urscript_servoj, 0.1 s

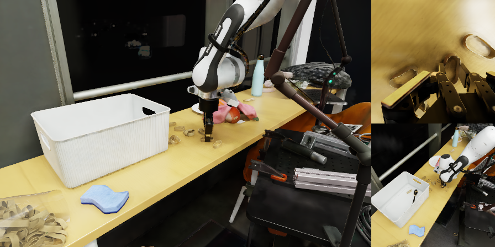R joints 27 41 -25 -119 37 153 -52, 565 -13 18, 0 0 -100, -44 90 0, 27. Camera 231 794 430, 44 -82 -38, -88 -47 0
servoj([0.4674, 0.7131, -0.4388, -2.0784, 0.6442, 2.6769, -0.9159])
rq_move(177)

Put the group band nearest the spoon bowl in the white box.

servoj([0.4857, 0.6718, -0.4651, -2.0990, 0.6256, 2.6521, -0.8938])
rq_move(255)
